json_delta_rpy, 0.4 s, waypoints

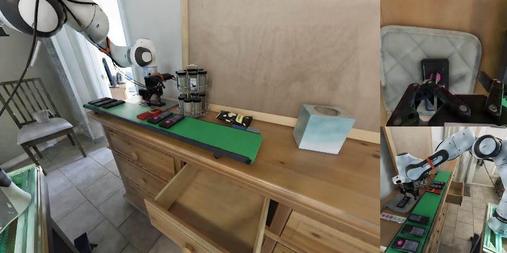R 681 190 34, 0 -1 -100, -97 -24 0, 80. Camera 250 -611 335, 59 66 -47, 73 -68 -4

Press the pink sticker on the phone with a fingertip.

{"arm": {"position": {"x": -1.0, "y": 3.2, "z": 1.6}, "rotation": {"roll": 0.9, "pitch": 0.2, "yaw": 0.2}}}
